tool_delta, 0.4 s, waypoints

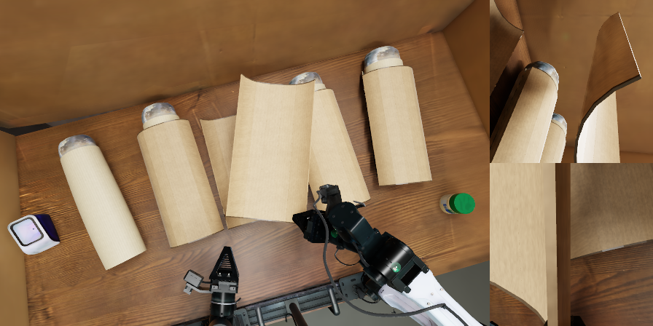R 131 774 -16, -62 75 23, 76 65 -8, 4. L -46 793 -100, 7 11 99, 1 -99 11, 76. Camera 1034, 0 99 16, 100 0 0

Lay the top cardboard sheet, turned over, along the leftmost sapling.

R500500500500500500496 L431493532492498500506
